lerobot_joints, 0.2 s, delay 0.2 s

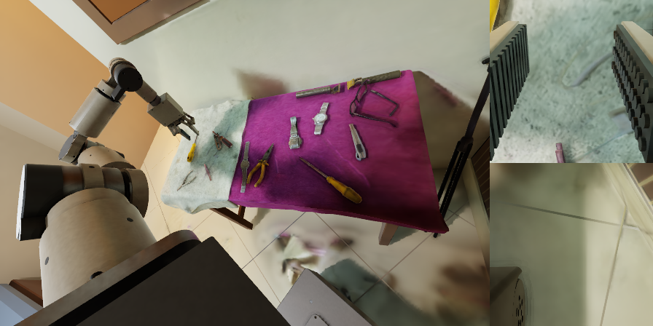R joints 106 -95 57 77 -32 -51 -134, 335 -337 -271, 34 -2 -94, -1 -100 2, 76. L joints -61 -9 18 -106 -88 99 -67, 383 732 87, 0 0 -100, 86 -51 0, 32. Base. Head 49 69. Camera 327 41 579, 12 62 -77, 62 -65 -43
{"right_j1.pos": 106.0, "right_j2.pos": -95.2, "right_j3.pos": 56.9, "right_j4.pos": 77.3, "right_j5.pos": -32.4, "right_j6.pos": -51.2, "right_j7.pos": -133.5, "right_grip.pos": 100, "left_j1.pos": -60.9, "left_j2.pos": -9.1, "left_j3.pos": 18.0, "left_j4.pos": -105.7, "left_j5.pos": -88.2, "left_j6.pos": 99.0, "left_j7.pos": -66.6, "left_grip.pos": 43, "forward.pos": 0.0, "left.pos": 0.0, "turn_left.pos": 0.0, "pan.pos": 49.4, "tilt.pos": 69.1}

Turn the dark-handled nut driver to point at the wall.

{"right_j1.pos": 106.0, "right_j2.pos": -95.2, "right_j3.pos": 56.9, "right_j4.pos": 77.3, "right_j5.pos": -32.4, "right_j6.pos": -51.2, "right_j7.pos": -133.5, "right_grip.pos": 100, "left_j1.pos": -60.7, "left_j2.pos": 1.7, "left_j3.pos": 22.5, "left_j4.pos": -104.3, "left_j5.pos": -91.6, "left_j6.pos": 93.3, "left_j7.pos": -98.9, "left_grip.pos": 53, "forward.pos": 0.0, "left.pos": 0.0, "turn_left.pos": -0.1, "pan.pos": 49.5, "tilt.pos": 69.1}
